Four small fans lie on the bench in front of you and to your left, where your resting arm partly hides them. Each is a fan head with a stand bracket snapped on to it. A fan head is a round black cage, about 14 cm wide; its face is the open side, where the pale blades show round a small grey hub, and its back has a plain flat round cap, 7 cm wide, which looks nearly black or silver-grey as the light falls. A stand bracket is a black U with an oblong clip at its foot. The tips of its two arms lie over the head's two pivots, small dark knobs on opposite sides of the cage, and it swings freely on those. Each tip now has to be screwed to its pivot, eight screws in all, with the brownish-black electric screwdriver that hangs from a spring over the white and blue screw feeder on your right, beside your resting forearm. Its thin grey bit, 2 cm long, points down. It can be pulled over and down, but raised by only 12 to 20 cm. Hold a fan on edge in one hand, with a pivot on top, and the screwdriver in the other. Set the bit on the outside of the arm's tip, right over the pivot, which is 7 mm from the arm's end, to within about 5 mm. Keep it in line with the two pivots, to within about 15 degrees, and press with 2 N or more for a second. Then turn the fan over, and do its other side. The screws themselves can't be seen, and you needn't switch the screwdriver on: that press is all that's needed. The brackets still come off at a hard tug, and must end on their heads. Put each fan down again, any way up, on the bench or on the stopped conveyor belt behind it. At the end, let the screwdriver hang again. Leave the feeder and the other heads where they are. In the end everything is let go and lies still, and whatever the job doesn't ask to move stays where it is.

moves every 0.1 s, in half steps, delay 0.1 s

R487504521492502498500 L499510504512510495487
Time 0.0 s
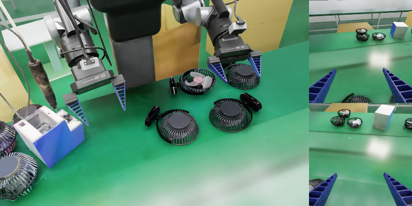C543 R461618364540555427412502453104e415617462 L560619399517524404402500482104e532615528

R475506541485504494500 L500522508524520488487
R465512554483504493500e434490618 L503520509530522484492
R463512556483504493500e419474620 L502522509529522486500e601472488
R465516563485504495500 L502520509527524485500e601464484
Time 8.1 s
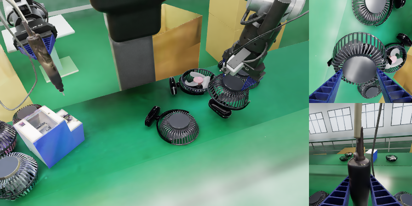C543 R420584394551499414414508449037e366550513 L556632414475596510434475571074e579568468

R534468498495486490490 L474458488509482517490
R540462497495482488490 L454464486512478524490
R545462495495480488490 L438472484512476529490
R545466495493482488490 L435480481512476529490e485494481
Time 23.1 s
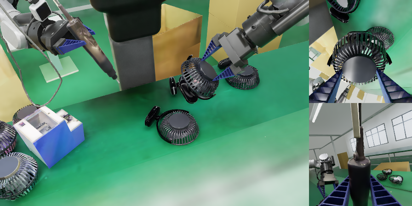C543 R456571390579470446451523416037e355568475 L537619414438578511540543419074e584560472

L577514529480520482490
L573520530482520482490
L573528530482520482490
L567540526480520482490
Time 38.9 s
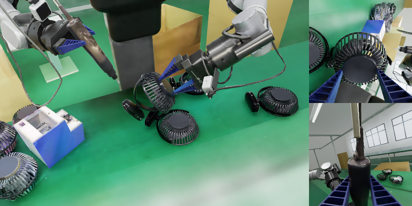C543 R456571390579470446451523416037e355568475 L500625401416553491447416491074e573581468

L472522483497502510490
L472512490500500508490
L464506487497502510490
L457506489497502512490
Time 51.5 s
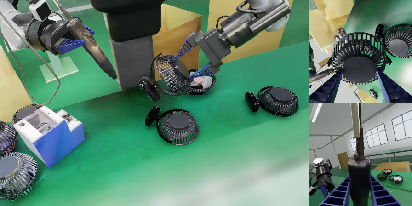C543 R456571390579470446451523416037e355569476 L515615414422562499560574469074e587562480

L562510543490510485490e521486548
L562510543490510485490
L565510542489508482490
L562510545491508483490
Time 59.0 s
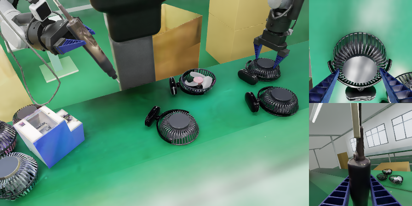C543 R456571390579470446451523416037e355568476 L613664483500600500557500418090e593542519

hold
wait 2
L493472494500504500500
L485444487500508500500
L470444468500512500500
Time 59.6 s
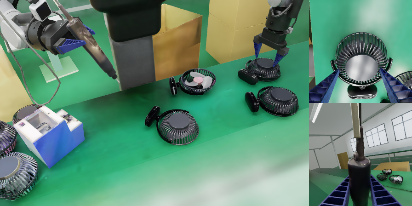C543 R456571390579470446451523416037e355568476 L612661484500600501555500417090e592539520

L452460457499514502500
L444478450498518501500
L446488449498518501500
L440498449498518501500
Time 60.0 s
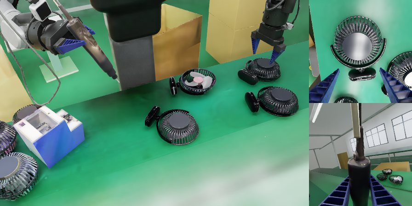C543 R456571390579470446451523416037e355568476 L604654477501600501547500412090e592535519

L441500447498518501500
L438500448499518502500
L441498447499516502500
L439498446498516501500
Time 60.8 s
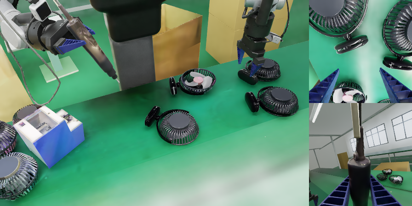C543 R456571390579470446451523416037e355568476 L582654458500600501525501403090e594547511

L442500449500516500500e499552466
L440498449498516499500e497554462
L439498451498516501500
L441498451499518502500
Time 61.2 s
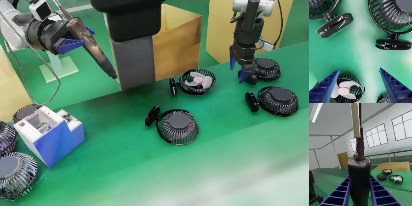C543 R456571390579470446451523416037e355568476 L570654449500600501513501401090e594556504

L444498448499516502500
L446500451500516500500
L445500452498516499500
L443500452498516501500
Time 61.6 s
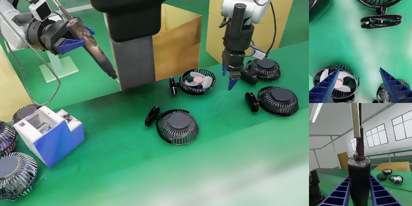C543 R456571390579470446451523416037e355568476 L559654439500600500501500400090e591564493

L445500452500516500500
L443500452500518500500
L443498452500518500500
L445500452500516500500
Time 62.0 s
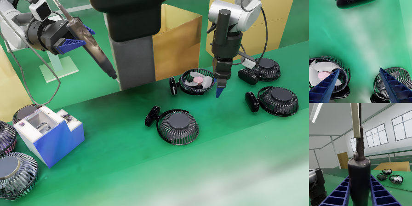C543 R456571390579470446451523416037e355568476 L547654430500600500489500401090e586570482

L445500452500516500500e461530447
L447500455500516500500e458528450
L443498452498516501500
L444496450498516499500
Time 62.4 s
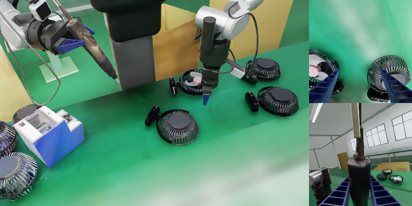C543 R456571390579470446451523416037e355568476 L536655421500600500478500403090e578575471

L445500452500516500500
L445500452500516500500
L449500456500516500500
L469498472500510500500
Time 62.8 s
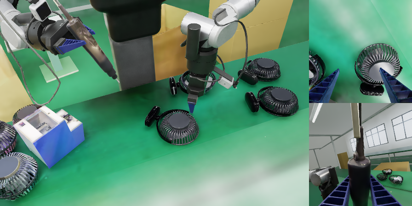C543 R456571390579470446451523416037e355568476 L525655411499600500466500406090e569576461

L474498476501506498500
L468500474501508498500
L462498472500510500500
L482500482500506500500
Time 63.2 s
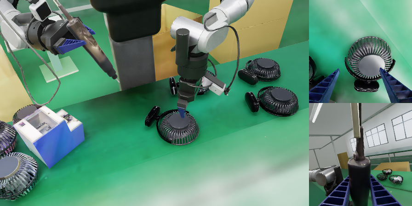C543 R456571390579470446451523416037e355568476 L519655406500600500461500408090e561576455

L483500487500506500500
L481500486500506500500
L479498486
L485498487499504502500
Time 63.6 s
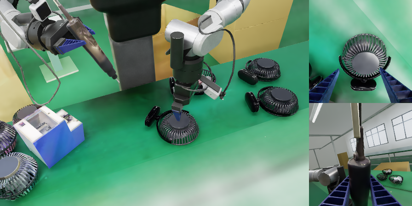C543 R456571390579470446451523416037e355568476 L515655403500600500457500410090e557576452

L486500490499506502500
L484498491
L484498491500504500500
L486498492
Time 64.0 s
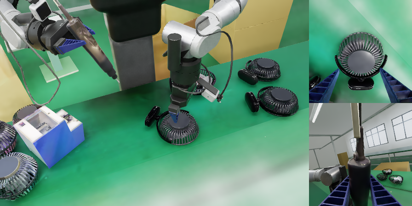C543 R456571390579470446451523416037e355568476 L513655401500600500455500411090e555576451

L493500496
L496500499
hold
hold
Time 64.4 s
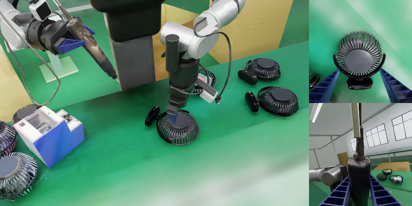C543 R456571390579470446451523416037e355568476 L512655400500600500454500411090e553576450

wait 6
L499514502
L499528504
L502530507
L503524505
L502520501
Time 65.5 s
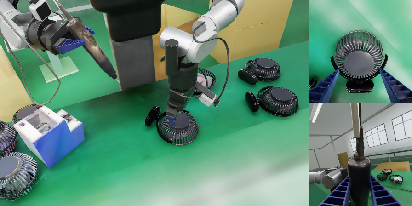C543 R456571390579470446451523416037e355568476 L512659401500600500454500411090e553577451

L502520501
L502518501
L501512502
L501512502
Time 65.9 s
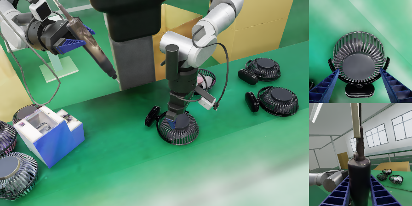C543 R456571390579470446451523416037e355568476 L512662401500600500454500411090e552579451

L504514501
L504514501
L502508501500500500460
L501504502500500500460
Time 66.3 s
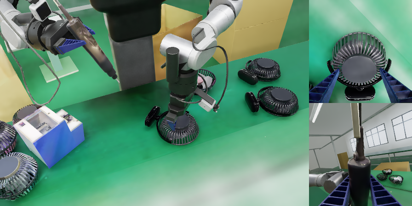C543 R456571390579470446451523416037e355568476 L512664401500600500454500411083e551580451

L501502502500500500460
L501502502500500500460
L502502501500500500460
L502502501500500500460
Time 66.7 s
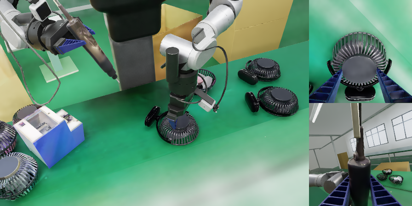C543 R456571390579470446451523416037e355568476 L512664401500600500453500412074e551580451

hold
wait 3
L498470501
L492440500
L482432490493508510490
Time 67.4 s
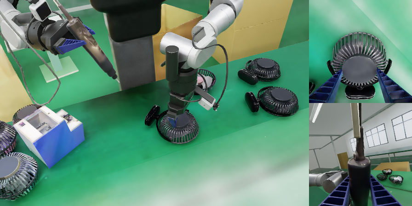C543 R456571390579470446451523416037e355568476 L511661402500600501453500411074e553579451

L476444489486516519490
L477462493482520524490
L471470493482522526490
L473474494484522526490
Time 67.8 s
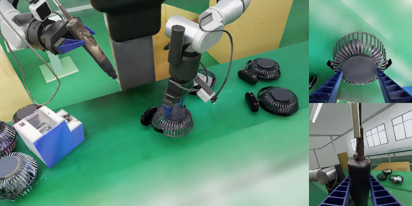C543 R456571390579470446451523416037e355568476 L507652400486599492444486418074e559577454

L471476493483522528490
L475478493482520526490
L475478495482520526490
L473474494482522526490e516526530
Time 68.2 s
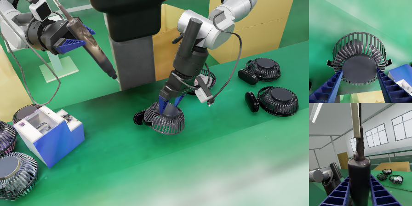C543 R456571390579470446451523416037e355568476 L501648399466593484436465431074e566579460

L475476493484520526490e510526528
L471476491483520528490
L475478493484520526490
L478478491484518526490
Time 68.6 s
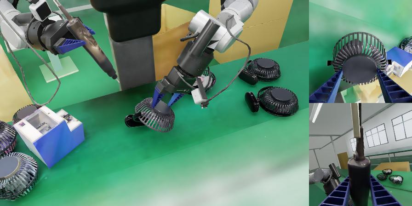C543 R456571390579470446451523416037e355568476 L495643399446582481435445448074e568584466

L476476491484518526490
L473476492484520526490
L474476490484520526490
L476476491484520526490
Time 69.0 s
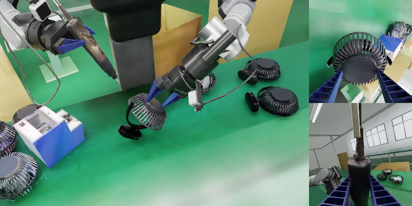C543 R456571390579470446451523416037e355568476 L490639398429568482440428466074e566588468

L475476493484520526490
L475476493483520528490
L475476493483520528490
L477478493486518527490
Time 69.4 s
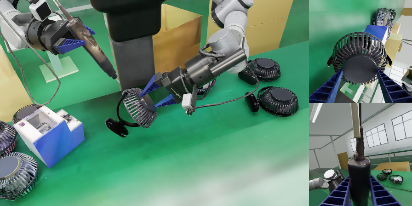C543 R456571390579470446451523416037e355568476 L485635397415551487451414486074e561592466

L479478492486520527490
L488484492491512516490
L497492491
L501492496
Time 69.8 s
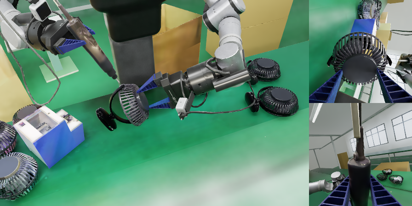C543 R456571390579470446451523416037e355568476 L482633397408538493462407497074e554592461

L499492498
L499492498
L499492498
L499494498
L498496499
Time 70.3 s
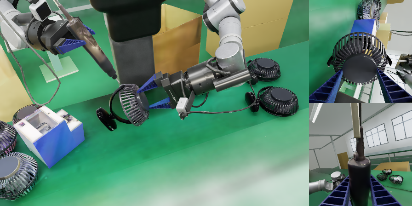C543 R456571390579470446451523416037e355569476 L482632396408538493462407497074e554592461

hold
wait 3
R504508501
R506514502
R506516502
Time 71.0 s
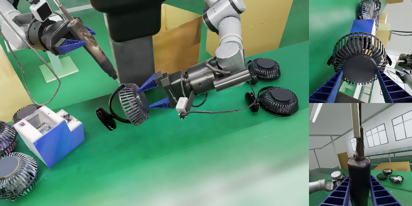C543 R456572390579470446451523416037e355569476 L482632396408537493463407498074e554592461

R504514501
R502512501
R502512501
R501512498
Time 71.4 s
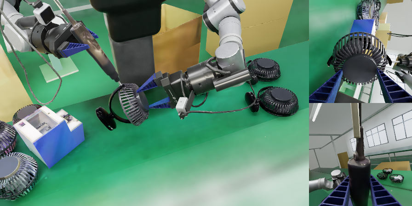C543 R457574391579470447452523416037e356571475 L482632396408537493463407498074e554592461

R501512498
R501510498
R499508498
R498508499
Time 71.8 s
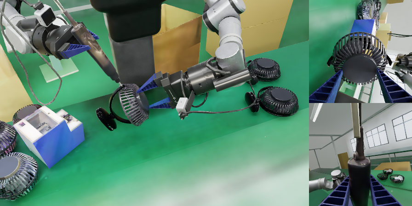C543 R457575391579469447452523415037e356572475 L482632396408538493463407497074e554592461

R498508499
R499508498
R499508498
R499508498
R499506498
R499506498
R499506498
R499506498
R499506498
R499506498
R499506498
R499506498
R499506498
R499506498
R499506498
R497498497
R495492496
R495490496
R495490496 L502504501
R496486499 L502506501
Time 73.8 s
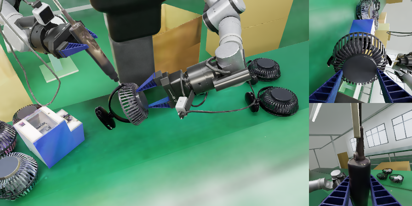C543 R456574390579470446451523416037e356570475 L481631396407537493463407498074e554592461

R498486499 L504506499
R501486498 L504506499523490500490
R501486496 L502504501546480501490
R501484496 L502504501549480502490
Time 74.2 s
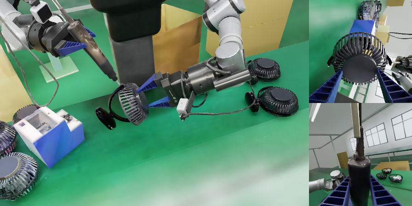C543 R456573390579470446451523416037e355569475 L481631396407537493464408485074e554592461

R502486499 L503506503569472506490
R502490501 L504506501594462507490
R501492502 L504506501602458507490
R501492502 L504506501602458507490
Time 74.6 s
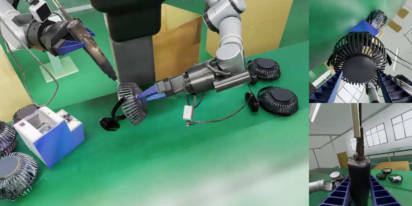C543 R456572389579471446451523416037e355569475 L481631396407537492479432430074e554592462

R501492502 L503508503602460507490
R501492502 L503508503602460507490
R501494502 L503506503602458507490
R500496500 L503506503602458507490e509510517
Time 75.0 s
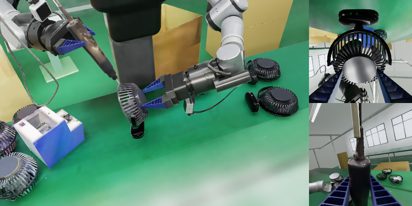C543 R456571389579470446451523416037e355569475 L481631395407537492509502400074e557592463

L503506505602460507490e508510515
L501502502602458509490
L502502501602458507490
L503506505602460507490
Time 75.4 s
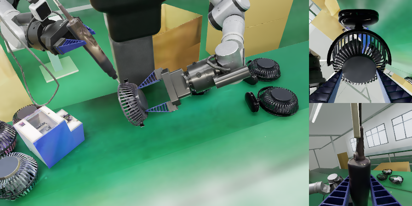C543 R456571389579470446451523416037e355569475 L481631395407537492534570437074e559593466

L501504502592464506490
L504504501584466506490
L502504501545482503490
L502506501511496499490
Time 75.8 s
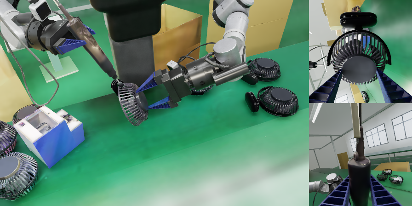C543 R456571389579470446451523416037e355569475 L481631396407537492537593500074e562591466

L502504501
L501504502
L502504501
L504506501
